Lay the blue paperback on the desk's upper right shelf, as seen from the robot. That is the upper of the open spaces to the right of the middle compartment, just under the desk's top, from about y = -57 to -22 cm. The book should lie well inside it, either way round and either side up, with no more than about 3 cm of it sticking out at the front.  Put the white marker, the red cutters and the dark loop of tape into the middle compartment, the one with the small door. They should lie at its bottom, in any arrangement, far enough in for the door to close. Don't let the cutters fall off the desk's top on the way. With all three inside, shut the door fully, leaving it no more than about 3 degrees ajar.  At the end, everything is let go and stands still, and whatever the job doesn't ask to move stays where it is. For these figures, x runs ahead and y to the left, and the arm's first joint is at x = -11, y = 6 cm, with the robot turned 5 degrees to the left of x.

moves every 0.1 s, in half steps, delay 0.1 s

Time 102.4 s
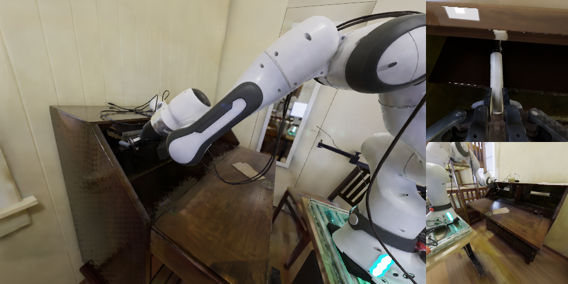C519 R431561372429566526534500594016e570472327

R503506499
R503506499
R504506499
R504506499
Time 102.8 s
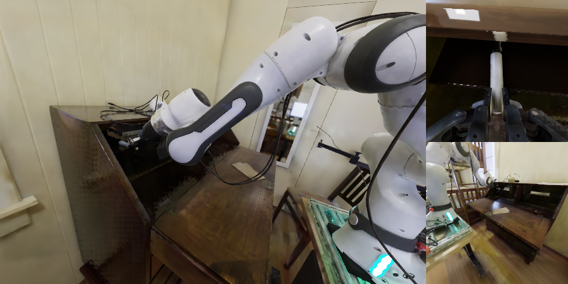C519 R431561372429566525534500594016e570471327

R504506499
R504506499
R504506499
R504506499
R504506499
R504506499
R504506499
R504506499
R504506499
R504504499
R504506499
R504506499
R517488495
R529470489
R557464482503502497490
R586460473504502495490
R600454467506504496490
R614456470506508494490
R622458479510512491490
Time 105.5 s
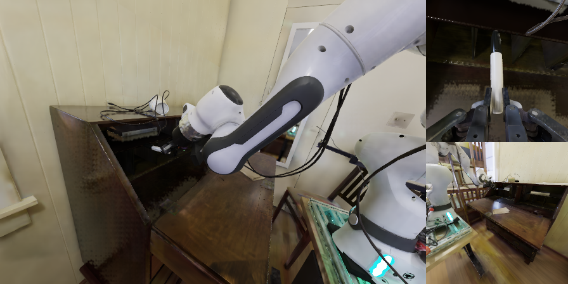C519 R463561374444571543541479589016e583461305

R543486559512502496490
R538484562514500496490
R536484566516498497490
R541486578518498496490
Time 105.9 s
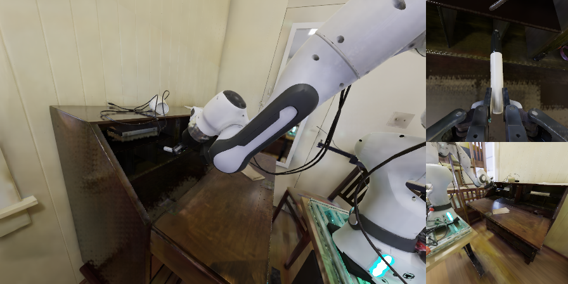C519 R471564384449572548542472586016e582461305

R532482566516498497490
R531482568516498497490
R533482571518496498490
R536484578518496496490
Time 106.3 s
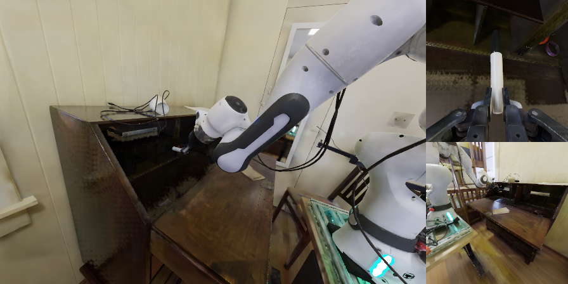C519 R478567394454571553542465584016e580463306

R528482565517496500490
R529482569518498498490
R530482572518498498490
R534484580520496496490
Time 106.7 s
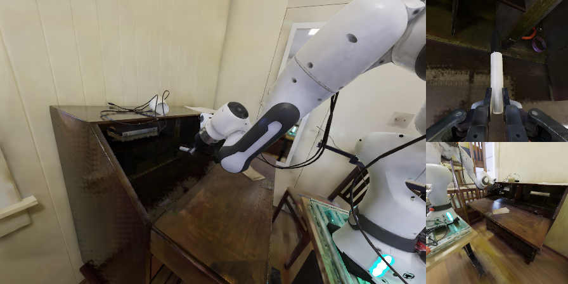C519 R484570404458570558541458581016e578465308

R526480566517496500490
R526480571518496498490
R525480574518496496490
R527482581521494495490
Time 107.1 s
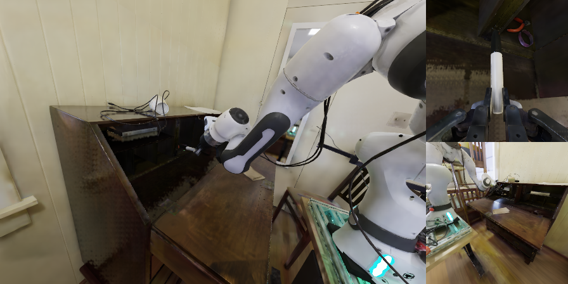C519 R491573415462567563539450577016e574469310

R509486590525488494490
R490490596530482493490
R476488581527482497490
R448492575528478497490
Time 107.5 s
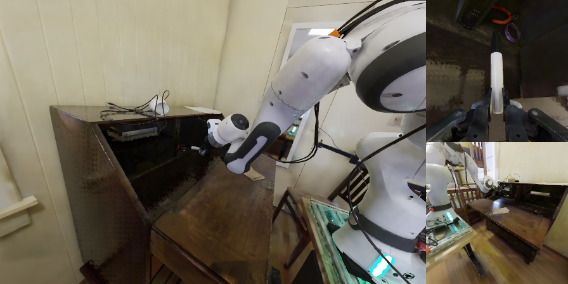C519 R496576428463563568533440573016e569476314

R426494567531472496490
R418492560530470498490
R410494564531468496490
R407496567533466497490
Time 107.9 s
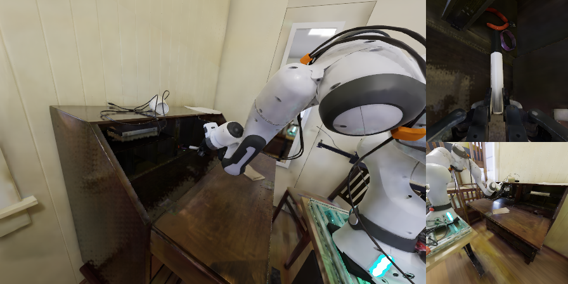C519 R490580437459557571522431569016e563487319

R407492565531468496490
R403490566528468497490
R397490564527468497490
R407482548523472500490
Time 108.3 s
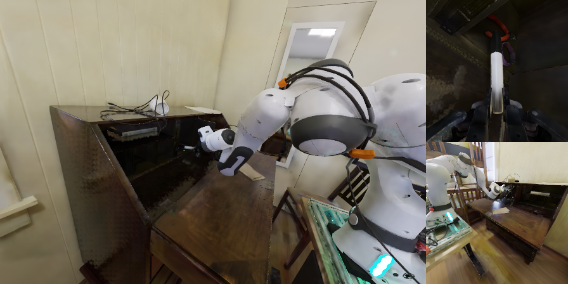C519 R483584446454552572512423563016e559498326

R405480547519474500490
R401478546515476501490
R415472532512482502490
R416470534510484501490
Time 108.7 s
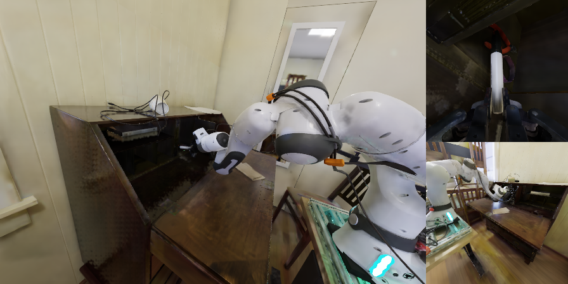C519 R474587453449549571504419559016e558507335

R421470532511486500490
R421472526509486499490
R426472523509488499490
R433476517508488496490
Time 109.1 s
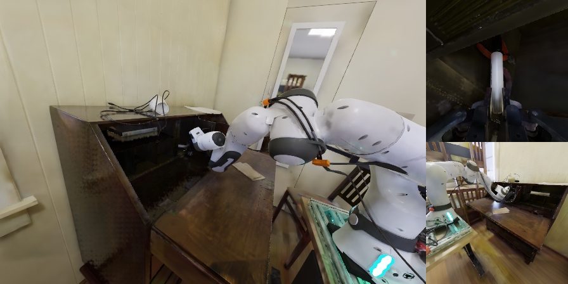C519 R468588459446548570501418557016e559511342

R437476510508490496490
R446476502505490498490
R449476499505492498490
R454476499505492498490
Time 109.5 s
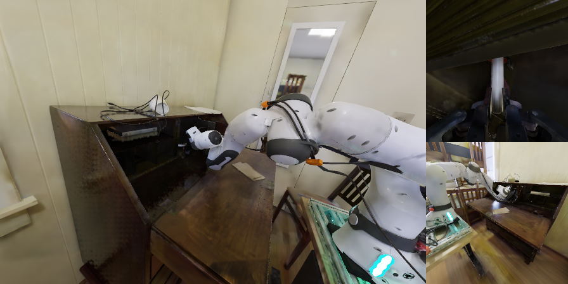C519 R463589462446548569498417556016e560514347

R454478499505492498490
R454478499505492498490
R456480499503492497490
R461478497505492498490
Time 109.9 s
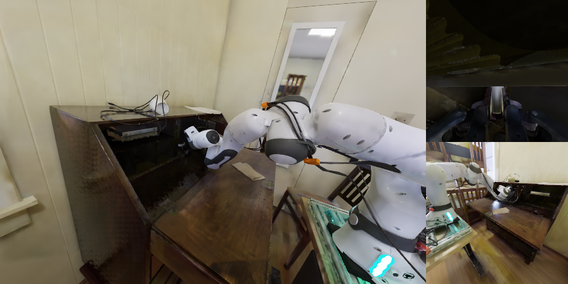C519 R460589463446549569496417556016e561515350

R466478494504492499490
R471476492504494499514
R474476489504494499513
R474476489504494499513
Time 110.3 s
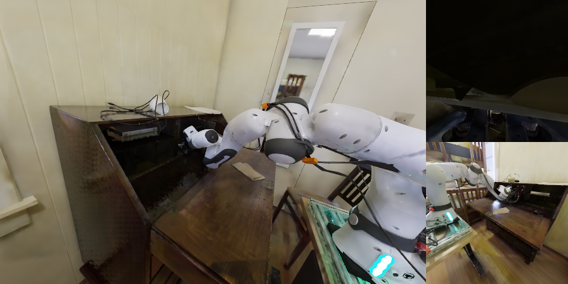C519 R459590464446549568495417555024e561516352

R474472489504494501505
R478476490
R485480495
R494484498
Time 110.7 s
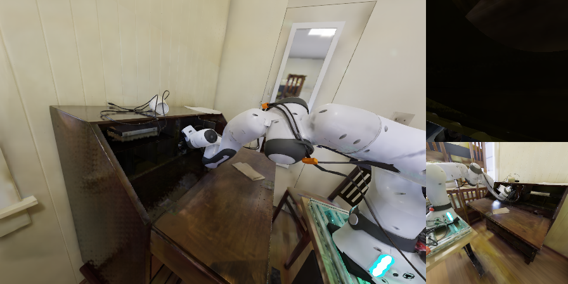C519 R456588463444548568493416554029e561516352

R499488502
R503492503
R505494504
R504496501
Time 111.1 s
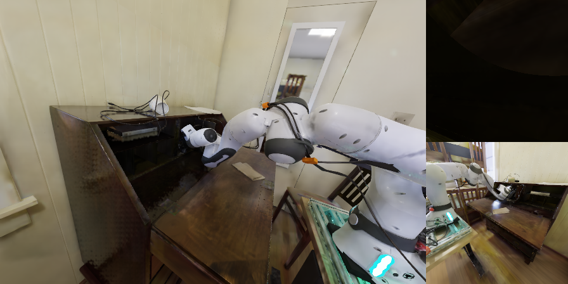C519 R456587463444547568493416553029e561516352

hold
hold
R503502497
R503502497
R503502497
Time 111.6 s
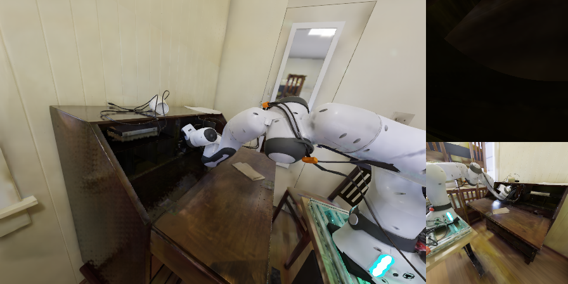C519 R456586463444547568494416554029e561515352

hold
hold
hold
hold
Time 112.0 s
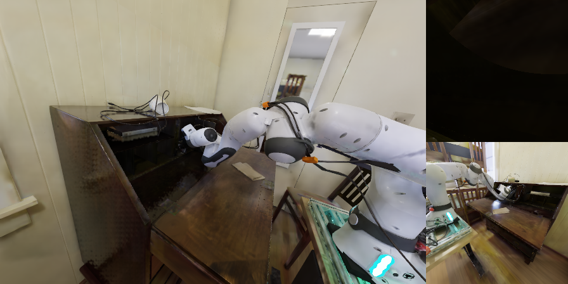C519 R456587463444548568494416554029e561515352

hold
R525490483
R548482470
R570470457496502499500
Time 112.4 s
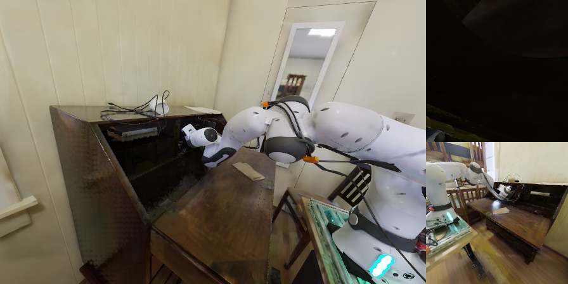C519 R457587462444548568494416554029e561514350

R585460451494504498500
R570462463494504498500
R577450461482508498493
R583440461470512496493
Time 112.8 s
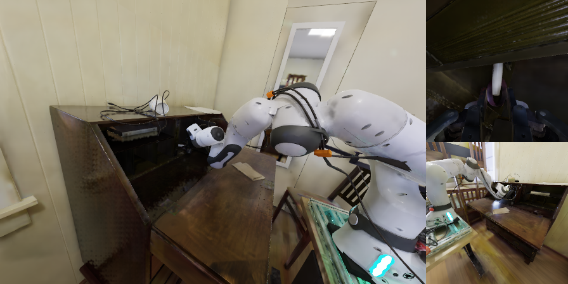C519 R466584456446550567494418557028e560503343

R594426456459516496489
R601412455450520497494
R604402456448520499490
R609396460448520499494
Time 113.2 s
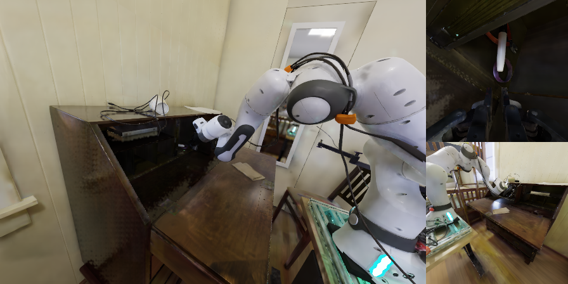C519 R477578449453564561496429571015e568482344

R620386476458516500492
R632380493466512501500
R607410510481510500500
R617416524487508500500
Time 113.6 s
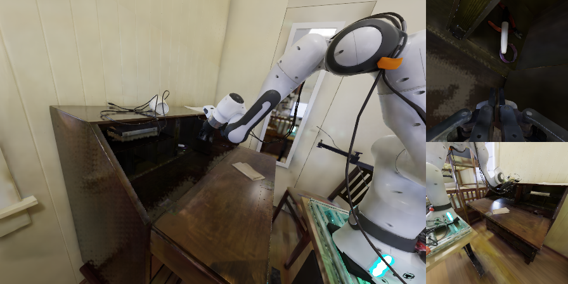C519 R489564442457576548501447585006e588458352

R624418535489508500500
R637412545489508502495
R615428553493510502495
R624420558495510502500
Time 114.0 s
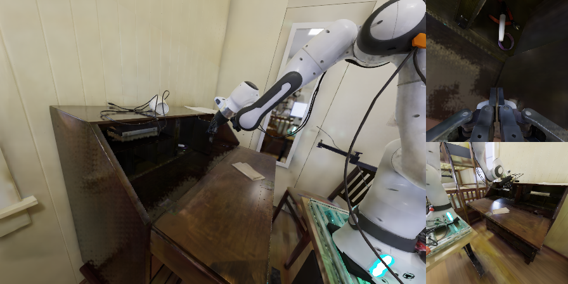C519 R502552441456579542500453588003e605448354

R609438570495510502500
R604448585492510504500
R592458595494512504500
R579470614494514504499
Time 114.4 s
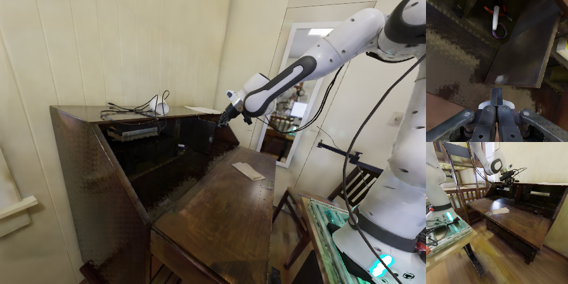C519 R514544445456581539498455589001e616442351

R569480626496514505499
R556484630495514507499
R525494634495514507499
R495506636495514509499
